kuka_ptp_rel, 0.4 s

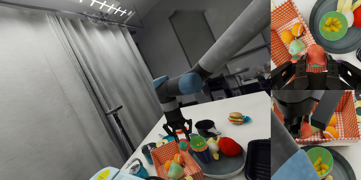R joints -195 -70 97 -119 -87 60, 623 -13 186, 6 5 -100, -96 -26 -7, 35. Camera 347 440 517, 67 -74 -6, -69 -59 -43

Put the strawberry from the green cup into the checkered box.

PTP_REL {A1 3.45, A2 2.70, A3 -3.19, A4 2.15, A5 -1.26, A6 15.69}
GRIP(35.2)
